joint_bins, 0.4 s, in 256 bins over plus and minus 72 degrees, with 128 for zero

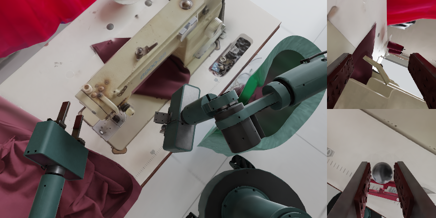R joints 155 -110 12 51 48 -72 -141, 494 26 40, 28 22 -93, 52 -86 -4, 20. L joints -118 -93 107 -75 -51 45 -57, 679 167 124, 61 -72 -34, 41 -8 91, 50. Camera 412 127 687, 18 -20 -96, -75 -66 0

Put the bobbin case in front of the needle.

134 116 116 114 133 139 128 51 128 128 128 128 128 128 128 149
